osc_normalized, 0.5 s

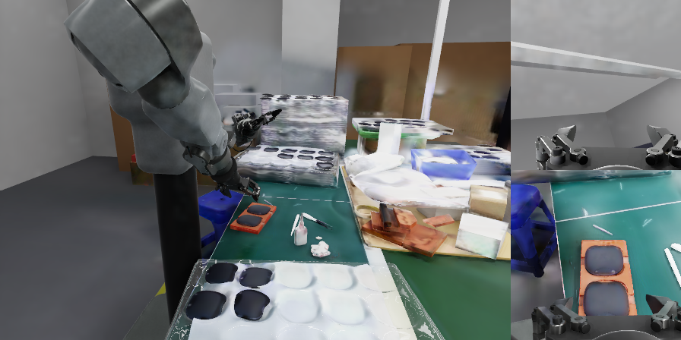R 204 6 109, 13 66 -74, 98 -19 0, 89. L 256 251 333, 61 -67 42, -63 -73 -26, 88. Camera 388 -819 473, -17 94 -31, 98 18 0

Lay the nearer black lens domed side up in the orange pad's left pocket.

done
